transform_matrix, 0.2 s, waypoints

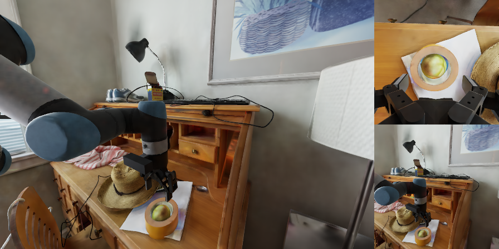R 444 -428 133, 3 1 -100, 1 100 1, 85. Camera 196 -695 436, 83 52 -19, 53 -85 1
matrix: -1.000 0.006 0.027 0.444 0.006 1.000 0.008 -0.428 -0.027 0.008 -1.000 0.133; gripper: 0.085

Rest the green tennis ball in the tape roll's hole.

matrix: -0.999 0.004 0.032 0.444 0.004 1.000 0.000 -0.430 -0.032 0.000 -0.999 0.143
